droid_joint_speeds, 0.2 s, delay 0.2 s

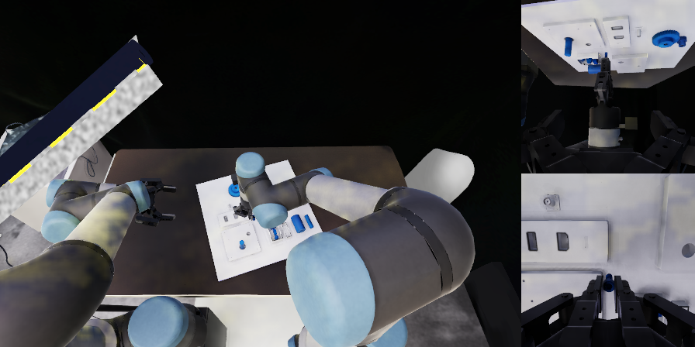R joints -157 -81 127 -136 -90 5, 349 48 65, 0 0 -100, 32 -95 0, 11. L joints -159 -95 135 -106 -152 -64, 320 281 201, 14 -90 -42, 99 16 0, 85. Camera -87 9 934, 57 2 -82, 1 -100 -1

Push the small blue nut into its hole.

[-0.01, 0.00, -0.01, 0.01, 0.00, -0.01, 1.00, 0.00, 0.00, 0.00, 0.00, 0.00, 0.00, 0.00]
